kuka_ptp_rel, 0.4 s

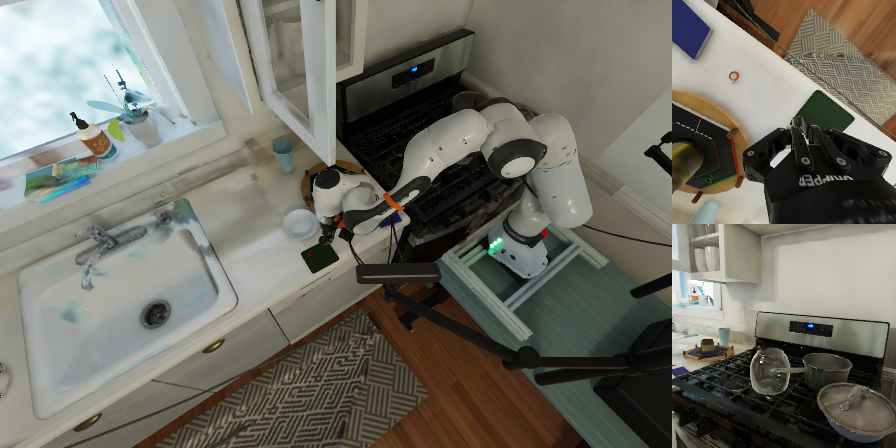R joints 58 37 1 -96 -3 132 29, 584 -347 55, -2 -1 -100, 84 54 -2, 13. Camera 867 132 1056, -28 -44 -85, -84 54 0

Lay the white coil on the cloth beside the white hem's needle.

PTP_REL {A1 -4.41, A2 -2.08, A3 -4.91, A4 -3.50, A5 3.30, A6 1.45, A7 6.33}
GRIP(0.4)
